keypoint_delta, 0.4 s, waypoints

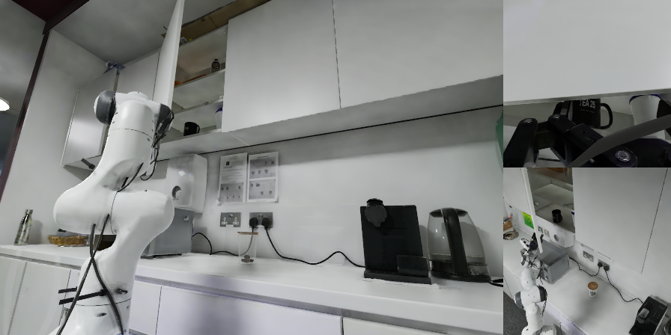R -491 -521 1230, 40 -80 45, 72 -3 -70, 88. Camera 130, -1 -26 97, 100 -3 0

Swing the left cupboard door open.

R449502467478498500498504523
